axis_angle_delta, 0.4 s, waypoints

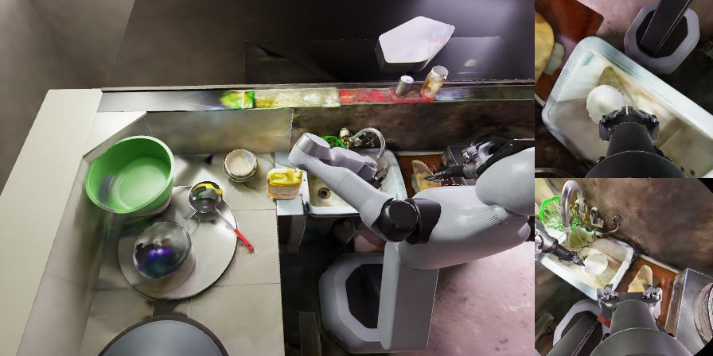R 357 -172 304, 43 25 -87, 50 -87 -1, 89. L 360 122 135, 11 -18 -98, -60 77 -21, 5. Camera -320 594 1486, 50 -1 -87, -3 -100 0

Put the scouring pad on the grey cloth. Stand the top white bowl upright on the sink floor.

right position: 0.1 0.1 0.2; rotation: 0.08 -0.92 0.39 0.3; gripper: 8.9
left position: 0.7 -2.8 -3.8; rotation: 0.31 0.91 -0.29 0.3; gripper: 0.0
